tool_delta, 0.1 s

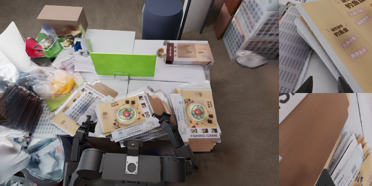R 212 1276 557, 6 65 76, 35 -73 59, 0. L -351 1257 475, 26 65 71, 96 -7 -28, 30. Camera 1410, 1 86 51, 100 -1 0

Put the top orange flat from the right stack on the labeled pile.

R461517512499494504500 L490481502501497511495
